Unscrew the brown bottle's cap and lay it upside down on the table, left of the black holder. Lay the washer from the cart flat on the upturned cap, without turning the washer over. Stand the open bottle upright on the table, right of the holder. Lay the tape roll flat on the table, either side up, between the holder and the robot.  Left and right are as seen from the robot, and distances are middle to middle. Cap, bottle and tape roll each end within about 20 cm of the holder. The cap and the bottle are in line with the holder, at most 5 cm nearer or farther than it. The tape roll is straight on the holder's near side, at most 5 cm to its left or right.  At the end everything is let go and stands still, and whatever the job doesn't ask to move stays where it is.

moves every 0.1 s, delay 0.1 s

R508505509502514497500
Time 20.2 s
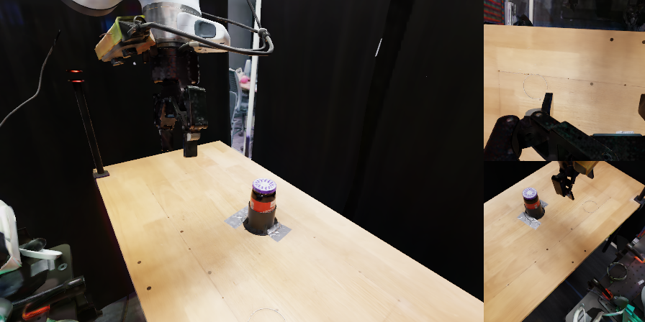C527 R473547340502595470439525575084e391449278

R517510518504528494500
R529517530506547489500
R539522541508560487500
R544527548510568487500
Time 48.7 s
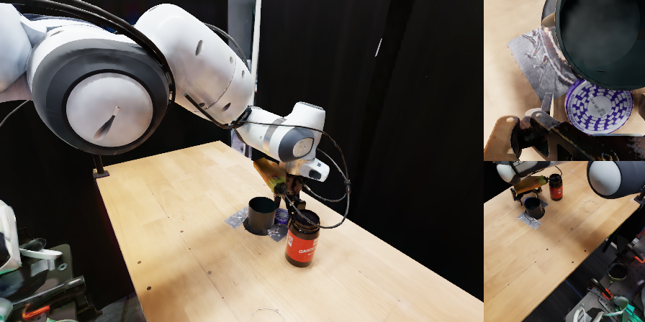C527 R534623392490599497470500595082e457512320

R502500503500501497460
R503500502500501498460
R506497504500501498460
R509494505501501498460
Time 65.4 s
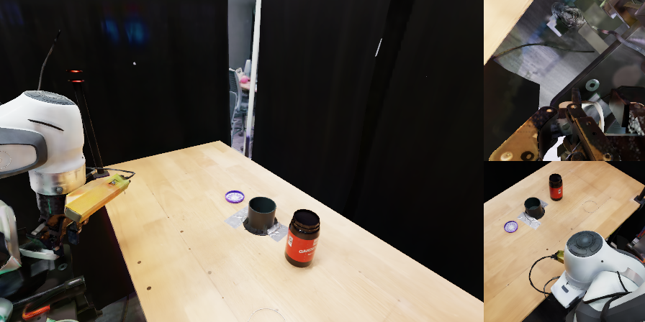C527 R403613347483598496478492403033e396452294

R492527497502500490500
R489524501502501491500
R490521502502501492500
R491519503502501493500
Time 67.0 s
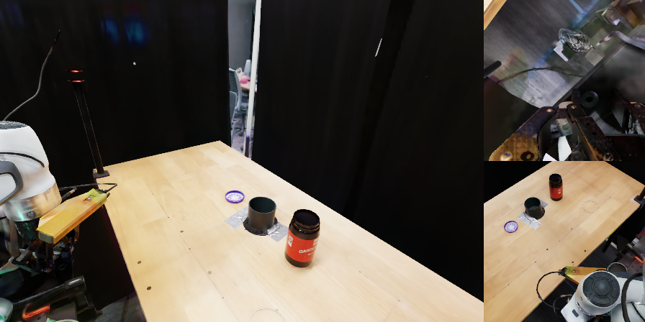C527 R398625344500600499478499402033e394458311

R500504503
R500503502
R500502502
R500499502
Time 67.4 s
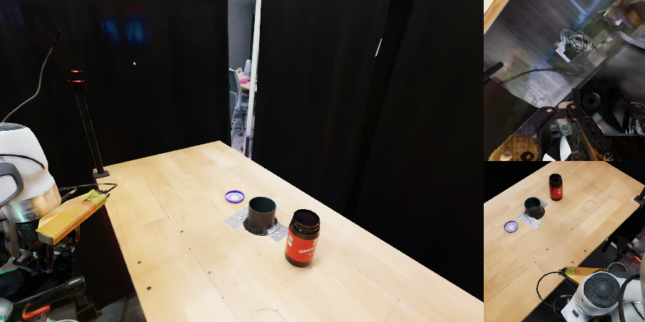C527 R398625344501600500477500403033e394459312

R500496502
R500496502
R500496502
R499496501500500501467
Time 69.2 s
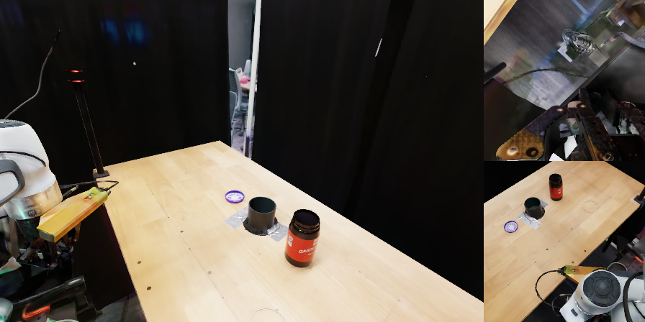C527 R399624346501600501477501403017e394458310

R499500497
R500500498
hold
hold
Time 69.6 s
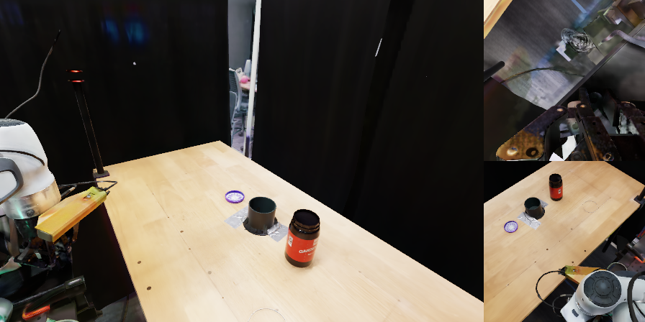C527 R398624345500600500477500403017e394457309

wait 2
R502499501
R503497502501500500490
R505494502500500501490
R507492501500500503490
R508489500499499505490
R511486500498499506490
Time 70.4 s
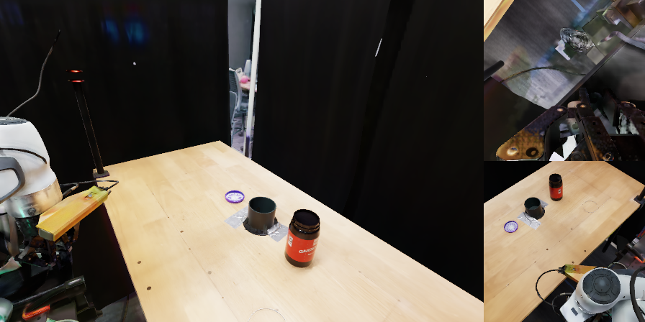C527 R399623345499600499476499403017e395456307

R514482501498499508490
R516478502498499509490
R518474509499499510490
R520471514500499510490
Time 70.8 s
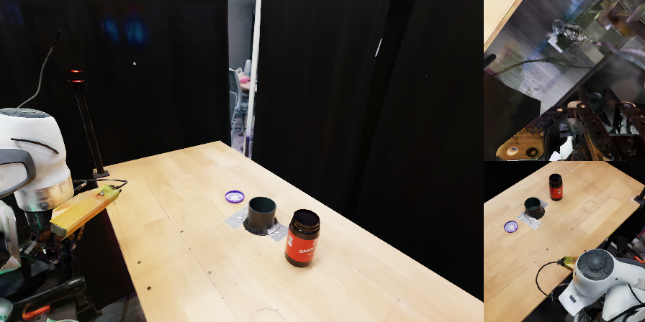C527 R403618343491599496477494403017e399453299

R527469525500500509490
R534467534501501507490
R547471544501505504490
R558476551500508502490
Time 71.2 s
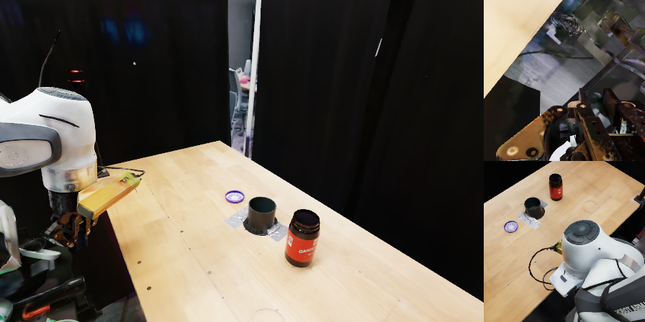C527 R412609348484599495476491403017e397451292

R568485556499513499490
R573494560499518498490
R575503563498522498490
R575510565498524498490
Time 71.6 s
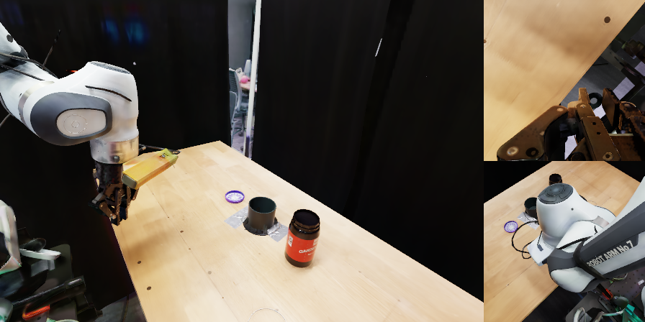C527 R432601362487599498465493407017e403452293

R576513567498525498490
R577515568498525497490
R578516568498526497490
R579516569498526497490
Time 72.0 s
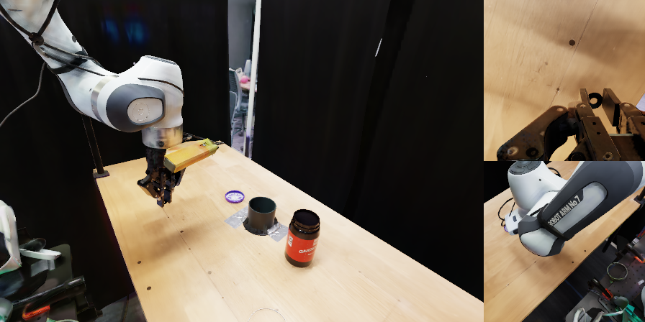C527 R455599378492600500443496418017e415457302

R579517569498525496490
R579518570497525496490
R572524569497522496490
R567529567498519497490
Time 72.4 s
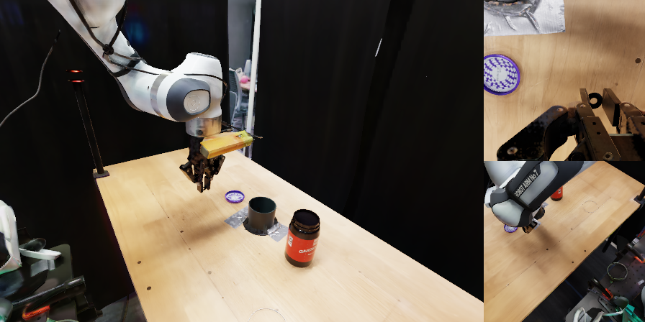C527 R478598394497600501424498435017e426467312

R553539561498514498490
R542547554498509499490
R529551544498505499490
R519552537498503500490
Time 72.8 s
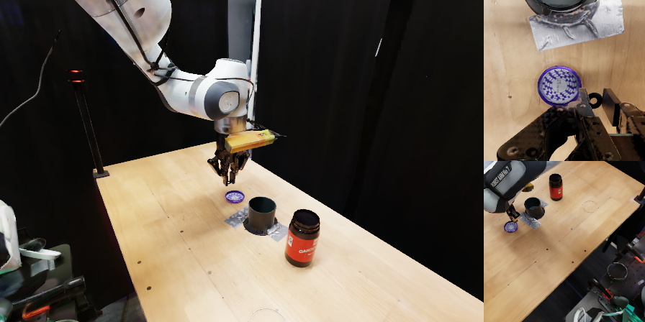C527 R494602407500600500416500446017e434480322

R510549527
R505544520
R501540514
R499536511
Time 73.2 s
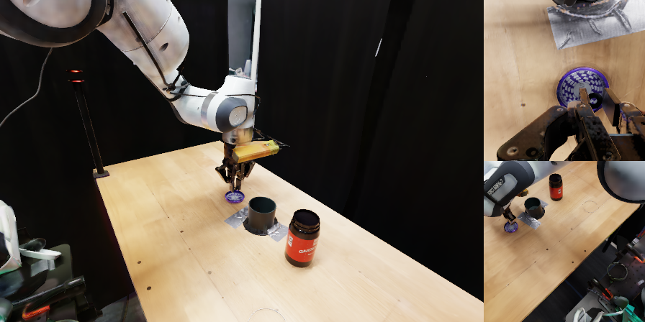C527 R498612412499600500415499447017e438490327

R498532510
R498529511
R498524511
R498521511
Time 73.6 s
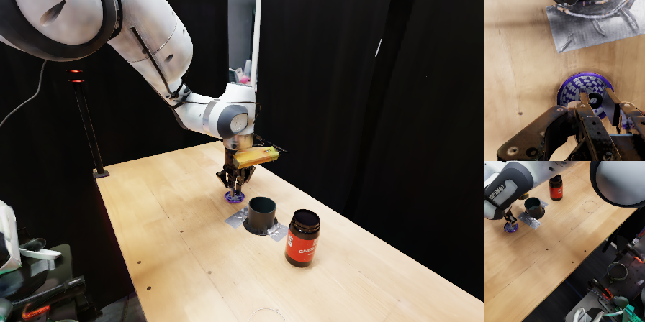C527 R498616412498600498415498447017e439493328

R498519511
R498519511
R498519510
R498518509
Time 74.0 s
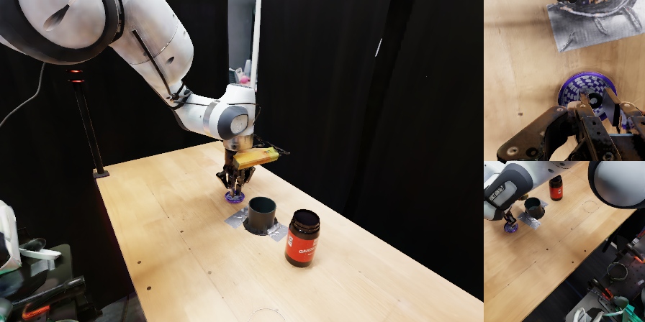C527 R498617413498600498415498447017e440494329

R500513507
R501507505
R502501502
R501502499
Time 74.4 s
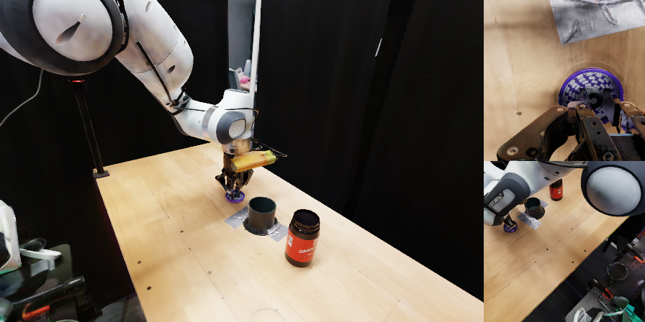C527 R497621415500600498415499447017e439497331

R501502498
R501502498
R500502498
R500501498e497498501
R499501498
R499501498
R497501499
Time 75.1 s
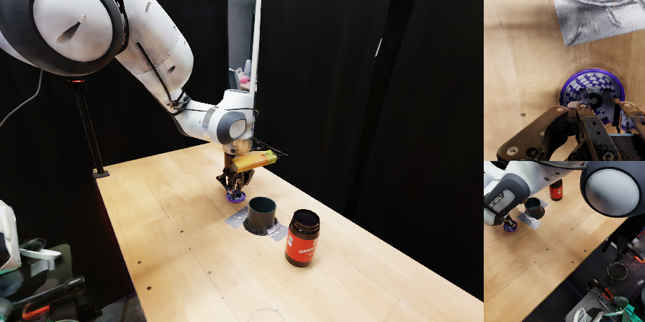C527 R498621415501600498415500447017e439497331

R497501499
R497501499
R497501499
R496499499
R496497499
R496495499501500501514
R496493499501500501509
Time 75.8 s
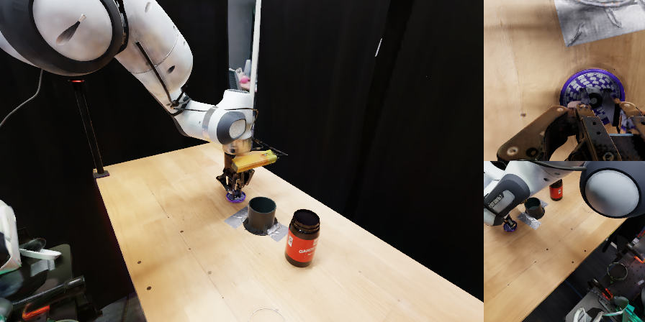C527 R498621415501600498415500447017e439497331

R496490499501500501509
R495488499
R494477500
R494466500
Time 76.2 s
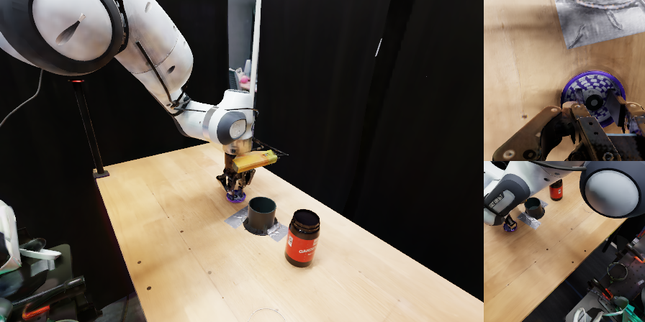C527 R499621415501600498415500447026e439497331

R489452492500500502509
R483442483500500503509
R467443459498500505507
R454446439497500507500
